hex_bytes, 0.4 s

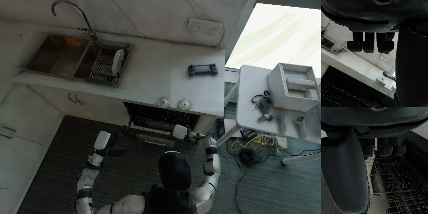R 115 1124 312, -3 97 25, 96 10 -25, 104, tips -7 -49 198, -6 -173 206, 2 -81 117, 27 -85 123, 49 -87 125. L -192 858 237, 84 37 40, 14 56 -81, 105, tips -30 -38 209, -28 -161 211, -24 -74 121, -47 -80 116, -69 -87 113. Camera 996, -1 90 43, 100 1 0

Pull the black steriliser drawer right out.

7B381C8F6766831766000800800800800800800800800800800800800800800800800800800800800800000800800800800800800800800800800800800800800800
